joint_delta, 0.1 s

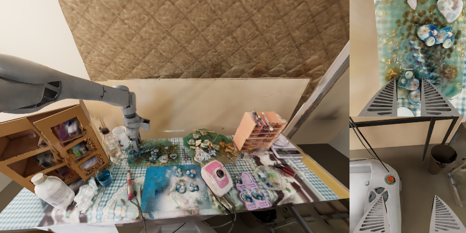R joints -127 -1 17 -112 8 -6 16, 25 -341 -198, 49 2 -87, -1 -100 -3, 119. L joints -50 37 130 -80 -37 32 -53, 565 259 19, 0 1 -100, -100 -4 0, 57. Base. Camera 53 27 618, 81 0 -58, 0 -100 0

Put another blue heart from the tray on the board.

L501500499503499500500495 B500500500
